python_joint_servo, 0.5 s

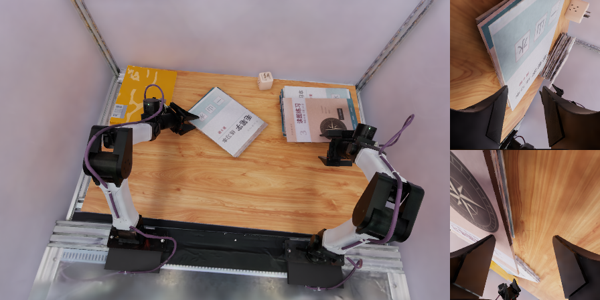R joints -17 99 57 -18 -12 73, 391 -359 67, 52 4 -85, -85 -4 -53, 81. L joints -1 118 63 14 37 -68, 462 167 61, 58 -62 -53, 45 -30 84, 44. Camera -42 17 921, 41 1 -91, 7 -100 2
right.servo_j([-0.301, 1.719, 0.998, -0.322, -0.208, 1.272])
right.gripper.move(0.081)
left.servo_j([-0.019, 2.056, 1.097, 0.242, 0.654, -1.186])
left.gripper.move(0.044)

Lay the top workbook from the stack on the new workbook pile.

right.servo_j([-0.324, 1.629, 0.860, -0.054, -0.276, 1.303])
right.gripper.move(0.073)
left.servo_j([0.052, 1.934, 0.939, 0.318, 0.812, -1.158])
